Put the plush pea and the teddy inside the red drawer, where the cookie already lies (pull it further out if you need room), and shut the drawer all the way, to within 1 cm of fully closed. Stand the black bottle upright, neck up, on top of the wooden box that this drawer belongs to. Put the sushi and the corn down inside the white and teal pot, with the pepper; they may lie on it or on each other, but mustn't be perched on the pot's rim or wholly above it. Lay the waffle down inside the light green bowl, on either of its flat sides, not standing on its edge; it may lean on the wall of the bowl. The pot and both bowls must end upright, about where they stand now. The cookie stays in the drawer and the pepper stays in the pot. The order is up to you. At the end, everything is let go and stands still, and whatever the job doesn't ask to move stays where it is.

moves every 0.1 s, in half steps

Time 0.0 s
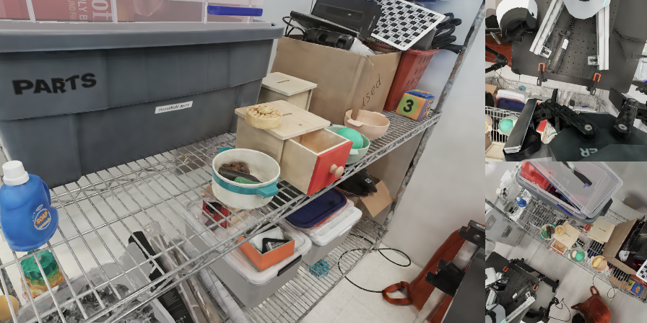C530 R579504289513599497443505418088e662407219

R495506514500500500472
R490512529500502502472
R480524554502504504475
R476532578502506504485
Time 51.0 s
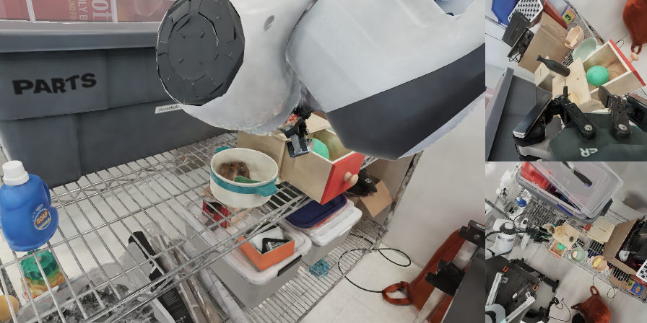C530 R529547371540544581534575443057e568432267

R466542499499548542500
R466542499499548542500
R466544499497546542500
R466544499497546542500
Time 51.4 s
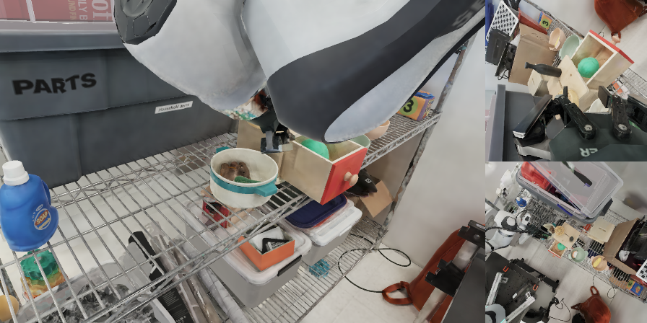C530 R525550370546554570506577437057e567435270

R466546499495546542500
R466546499495548542500
R466546501493546543500
R466546501493546545500
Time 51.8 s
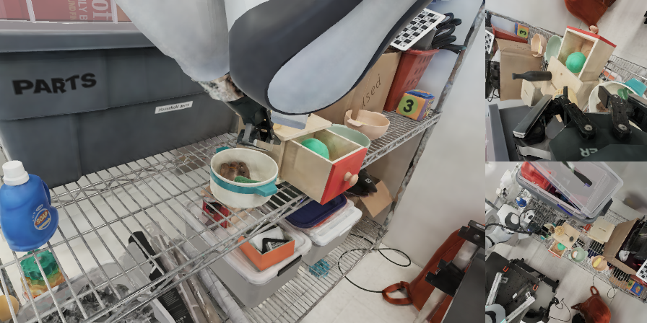C530 R522552369548566559477573436057e568436274

R466548501493546545500
R464550501491544545500
R462552503492544547500
R460552505492542547500
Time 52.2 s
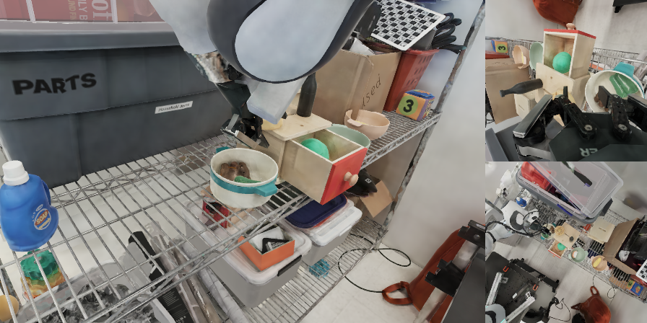C530 R519554369544577547451564440057e570436279

R460552507490542549500
R462550505490542549500
R462548505490542549500
R464546505490542549500
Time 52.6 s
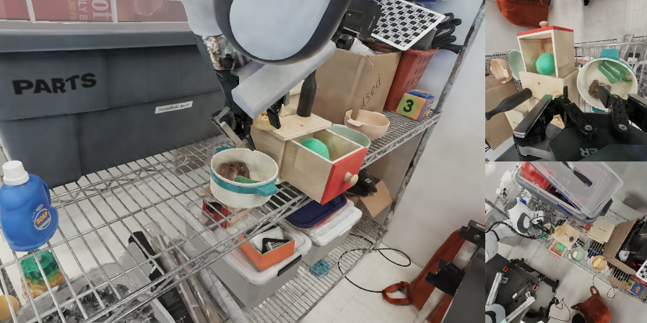C530 R515558370533587536429548449057e573436283

R464542505488542549500
R468542502488542549500
R472542502488542547500
R476540500487540543500
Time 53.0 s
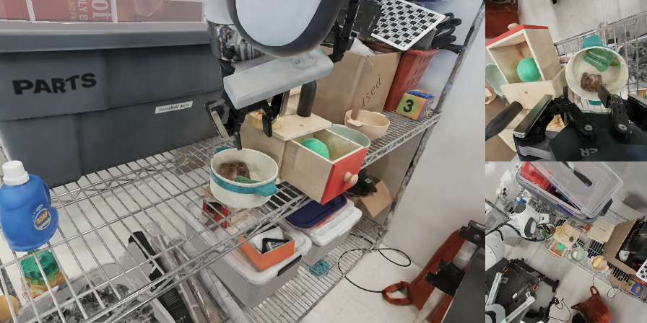C530 R511562372518595527412527461057e576436288

R480534496489532535500
R482530495491530533500
R480530496491530533500
R482528495491528533500
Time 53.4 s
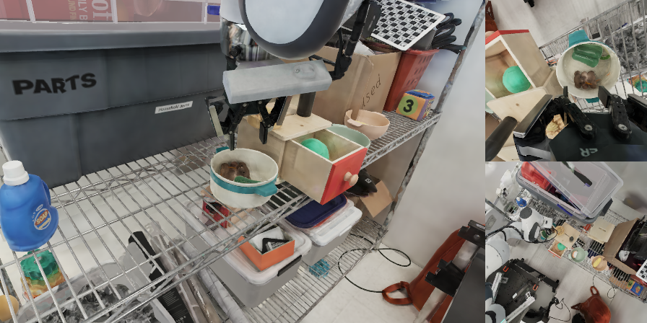C530 R508564373506597522405512470057e578437291

R486526495490526529500
R490524497492524525500
R494520494493520519500
R495518492495516512500
